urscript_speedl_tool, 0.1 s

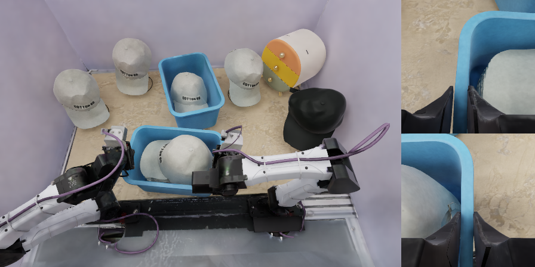R 64 712 313, 3 52 85, 99 9 -8, 15. L -258 710 340, 8 44 89, 100 -2 -8, 15. Camera 893, -1 87 50, 100 1 0

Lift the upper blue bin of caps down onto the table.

speedl(in_tool([0.000, -0.003, -0.008, 0.00, 0.00, 0.00]), a=5) # right
rq_move(254) # right
speedl(in_tool([-0.007, -0.002, 0.002, 0.03, 0.02, 0.00]), a=5) # left
rq_move(254) # left
